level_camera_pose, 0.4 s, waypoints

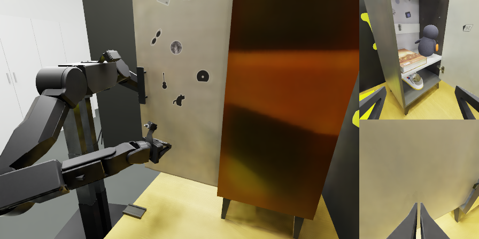R -44 359 679, 75 18 63, 64 1 -77, 4. L 106 182 1103, 49 1 -87, -87 0 -49, 99. Base. Camera 653, 0 34 94, 100 0 0
R489590420575518563564501423004 L526546526549501413413500451099 B500500500

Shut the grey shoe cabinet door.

R496591432579519558559500419004 L526546526549501413413500451100
